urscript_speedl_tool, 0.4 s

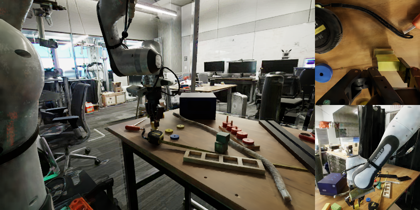R -21 241 705, 0 100 0, -49 0 87, 31. Camera 280, -1 22 98, 100 3 0

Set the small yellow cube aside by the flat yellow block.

speedl(in_tool([0.001, 0.001, 0.008, 0.00, 0.00, 0.00]), a=5)
rq_move(64)
